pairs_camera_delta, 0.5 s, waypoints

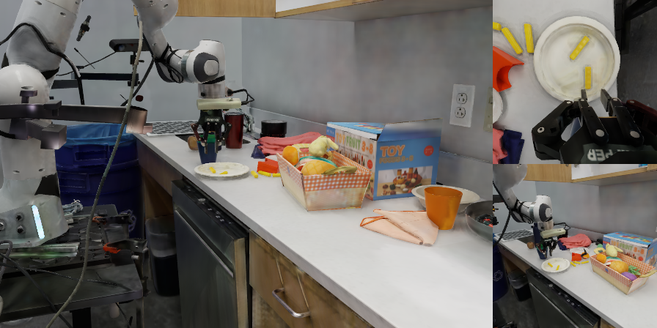R -116 -47 1495, -2 97 23, -97 4 -25, 31. Camera 372, 0 -97 -23

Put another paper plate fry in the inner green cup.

position x=+5 y=+58 z=+1 rotation rx=+0.0 ry=-1.3 rz=-1.4 grip=-1
